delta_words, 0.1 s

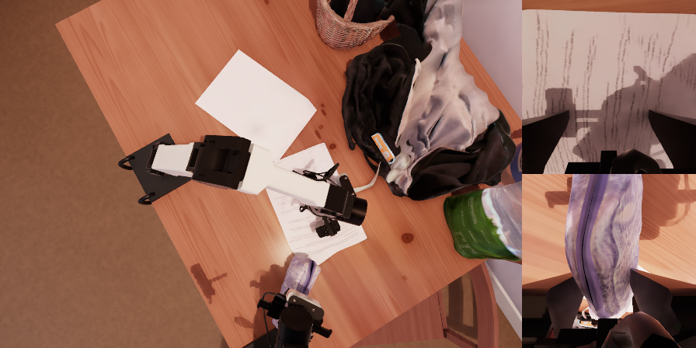R 87 821 -192, 17 90 41, -91 -2 42, 42. L 145 899 30, 1 100 -1, -41 1 91, 88. Camera 913, 0 99 13, 100 0 0

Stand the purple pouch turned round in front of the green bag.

R right 35 near 3 cw 11 close 3 L left 5 down 6 away 3 ccw 25 tipleft 1
